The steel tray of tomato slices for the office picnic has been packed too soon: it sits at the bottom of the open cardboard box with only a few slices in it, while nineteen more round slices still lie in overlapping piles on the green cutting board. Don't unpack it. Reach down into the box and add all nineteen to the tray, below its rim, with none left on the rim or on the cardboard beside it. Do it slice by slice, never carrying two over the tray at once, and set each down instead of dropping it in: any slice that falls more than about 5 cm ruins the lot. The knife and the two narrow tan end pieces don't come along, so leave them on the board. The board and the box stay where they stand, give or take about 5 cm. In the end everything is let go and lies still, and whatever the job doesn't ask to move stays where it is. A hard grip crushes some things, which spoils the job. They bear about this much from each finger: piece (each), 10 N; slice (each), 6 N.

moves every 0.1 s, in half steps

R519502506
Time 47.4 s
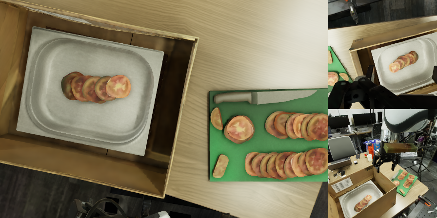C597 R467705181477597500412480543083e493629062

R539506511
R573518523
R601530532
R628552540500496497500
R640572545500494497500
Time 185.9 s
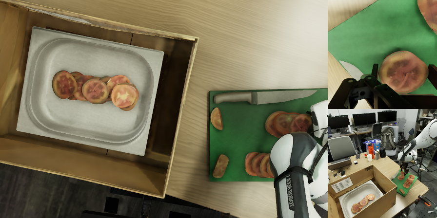C597 R573801205485599498452491413071e539656132

hold
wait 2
R496482502
R494460500
R482426502
R470396503
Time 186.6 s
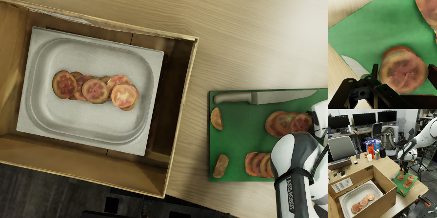C597 R572796206484599499452491413071e537653130

R446368506
R428352505500498497500
R407350508
R393354508500498494500
R380366508500498494500
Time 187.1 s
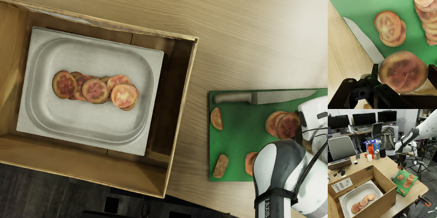C597 R558771209484599499454491412071e525640121

R373376509501498493500
R369386511501498493500
R368394512501498493500
R362402516501498493500
R359410519502498491500
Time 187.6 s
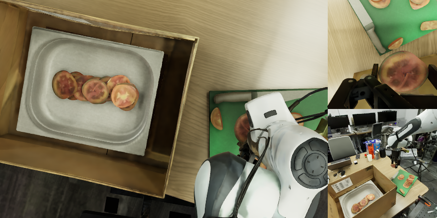C597 R532750212487599498456492410071e510632111

R355420523502496491500
R352426523502496491500
R350436526502496491500
R350444529501496490500
R347458535502496489500
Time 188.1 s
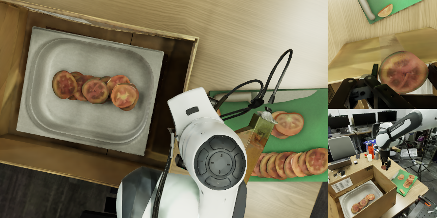C597 R501738215491600498460494409071e501629105

R348468540502496489500
R355502544502494489500
R358532547502494489500
R367572552501494490500
R373602560504496493500
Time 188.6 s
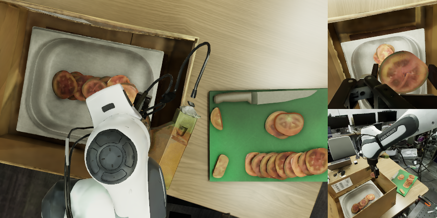C597 R473740216498600497463497407071e497630109

R382628566504496496500
R387644568504496498500
R396654565
R401660565506498500500
R412666561506498500500
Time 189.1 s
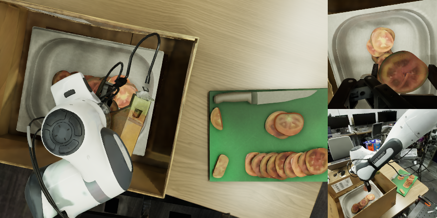C597 R456761219501600496466497406071e498638127

R419672559507498498500
R433668556507498498500
R443664554507500498500
R456646549507500498500
R466630547507500498500
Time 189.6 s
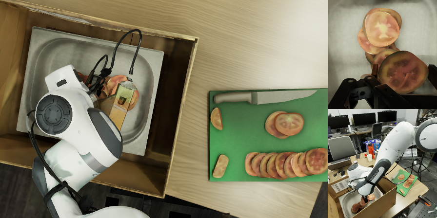C597 R445789222502600496466496406071e495653145

R477602544508500500500
R482580541508500500500
R488558537508498500500
R490544534510498498500
R492532533510498498500
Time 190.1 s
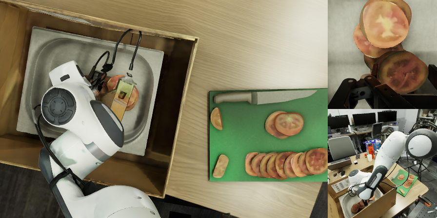C597 R443801224501600495466496406071e493661151

R492526530508498497500
R492522530508498497500
R491520527508498497500
R493520526508498497500
R494522524508498497500
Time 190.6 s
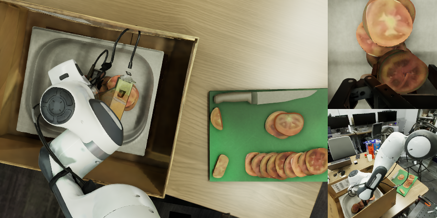C597 R442802225502600497466497406071e492662152

R494520522507500498500
R495516514
R496510510
R500502506
R501496501
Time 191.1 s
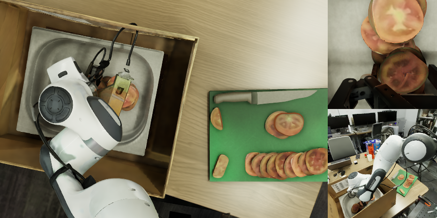C597 R441805228502600499466500406071e490664153

R501494499
R503494497
R501496496
R501496496
R501496496
R501496496
R501496496
R501496496
R501496496
R501496496
R501496496
R501496496
R503496494
R503498494
R501498496
